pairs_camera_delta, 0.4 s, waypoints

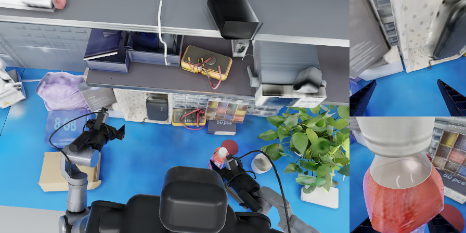R 185 180 1188, -50 -52 69, 84 -49 23, 61. L -279 23 1221, 25 -46 85, 94 34 -10, 103. Camera 1320, 1 -40 -91

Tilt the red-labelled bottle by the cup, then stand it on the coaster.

R: position x=+21 y=-5 z=-1 rotation rx=+0.3 ry=+0.0 rz=+0.3 grip=-40
